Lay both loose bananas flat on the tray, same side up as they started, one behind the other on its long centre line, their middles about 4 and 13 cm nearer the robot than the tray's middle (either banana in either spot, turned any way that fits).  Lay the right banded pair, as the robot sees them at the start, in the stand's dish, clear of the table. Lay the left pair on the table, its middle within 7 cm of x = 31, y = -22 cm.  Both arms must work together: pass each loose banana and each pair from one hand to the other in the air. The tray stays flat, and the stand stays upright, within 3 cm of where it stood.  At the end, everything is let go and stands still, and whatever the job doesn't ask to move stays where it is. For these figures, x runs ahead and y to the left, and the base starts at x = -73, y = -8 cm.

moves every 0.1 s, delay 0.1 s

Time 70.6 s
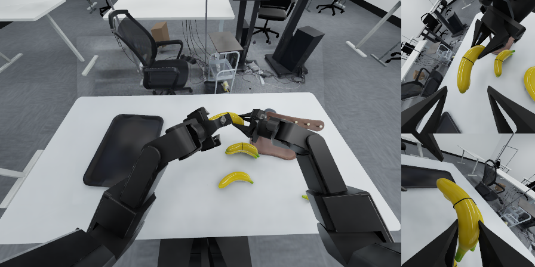C561 R540602316429537560552470580033e605598219 L515591305551557565542550424075e438607234

R531510492495507499490 L498498499
R532509492495506500490
R538515491494507499490
R525512494496505499490
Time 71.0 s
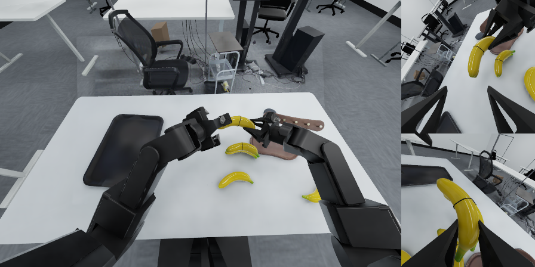C561 R552605313435540564559474576033e609595212 L514591305551556565542550424075e438607234

R524514495495505499490
R530516494494505500490
R541521492493507499490
R529518494495505498490
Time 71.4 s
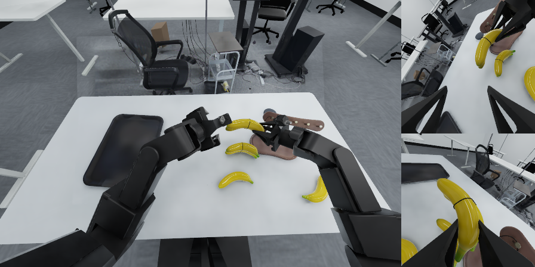C561 R562608310439544566564479574033e612592207 L514591305551556565542550424075e438607234

R525517495495504499490
R530518495495505500490
R542523493493507499490
R529519493494505499490
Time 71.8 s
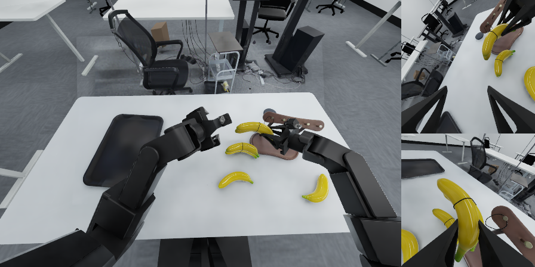C561 R573613309443547568569482570033e615589203 L514591305551556565542550424075e438607234

R526517495495505499490
R530518495495506500490
R540524493493507500490
R529519495494505499490
